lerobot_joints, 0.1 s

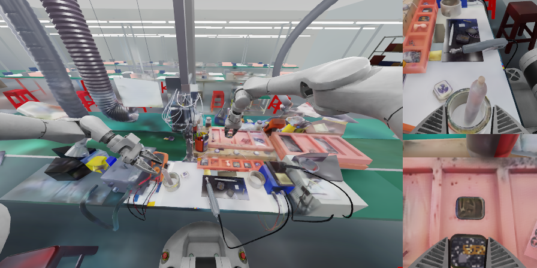R joints 53 -21 -129 -55 159 -41 -38, 711 -187 151, 34 -4 -94, -11 -99 0, 43. L joints -62 68 154 -78 -58 -32 -67, 416 253 156, -12 -72 -68, -99 13 3, 54. Base. Camera 51 25 654, 80 -1 -61, 0 -100 1
{"right_j1.pos": 52.9, "right_j2.pos": -21.3, "right_j3.pos": -129.2, "right_j4.pos": -54.6, "right_j5.pos": 159.4, "right_j6.pos": -41.0, "right_j7.pos": -38.4, "right_grip.pos": 36, "left_j1.pos": -62.3, "left_j2.pos": 67.6, "left_j3.pos": 154.5, "left_j4.pos": -78.1, "left_j5.pos": -58.5, "left_j6.pos": -32.4, "left_j7.pos": -67.5, "left_grip.pos": 45, "forward.pos": 0.0, "left.pos": 0.0, "turn_left.pos": 0.0}

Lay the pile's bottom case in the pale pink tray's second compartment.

{"right_j1.pos": 52.4, "right_j2.pos": -20.8, "right_j3.pos": -129.1, "right_j4.pos": -53.3, "right_j5.pos": 159.0, "right_j6.pos": -41.1, "right_j7.pos": -37.9, "right_grip.pos": 27, "left_j1.pos": -62.3, "left_j2.pos": 67.6, "left_j3.pos": 154.5, "left_j4.pos": -78.1, "left_j5.pos": -58.5, "left_j6.pos": -32.4, "left_j7.pos": -67.5, "left_grip.pos": 46, "forward.pos": 0.0, "left.pos": 0.0, "turn_left.pos": 0.0}
